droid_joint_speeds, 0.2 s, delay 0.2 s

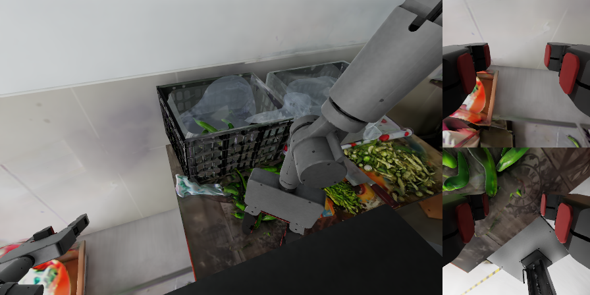R joints 36 95 110 115 130 -17 -71, 344 -260 19, 0 0 -100, -71 -71 0, 106. L joints -82 -90 106 -96 23 45 -29, 704 438 -129, 74 4 -68, 4 -100 -2, 106. Torso joints 503. Base. Head -20 46. Camera 133 -20 710, 66 -24 -71, -34 -94 0

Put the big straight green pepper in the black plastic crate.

[0.00, 0.05, -0.01, -0.04, 0.13, 0.01, 0.18, 0.00, 0.00, 0.00, 0.00, 0.00, 0.00, 0.00, 0.00, 0.00, 0.000, 0.000, 0.000, 0.00, 0.00, 0.00]
